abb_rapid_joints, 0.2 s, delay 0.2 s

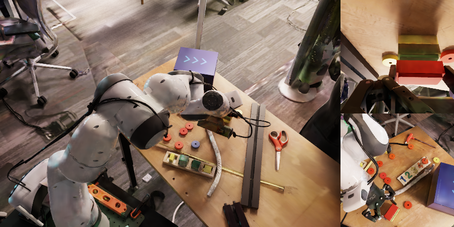R joints -35 30 26 -117 39 178 -63, 699 -161 68, 58 7 -81, -12 99 -1, 64. Camera -150 -483 1135, 51 37 -78, 59 -81 0
MoveAbsJ [-35.2,30.1,25.8,-116.8,39.1,178.3,-63.3], vmax, fine, tool0;
g_MoveTo 63.6;

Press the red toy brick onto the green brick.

MoveAbsJ [-34.7,31.2,25.5,-115.5,39.4,177.9,-64.0], vmax, fine, tool0;
g_MoveTo 23.6;
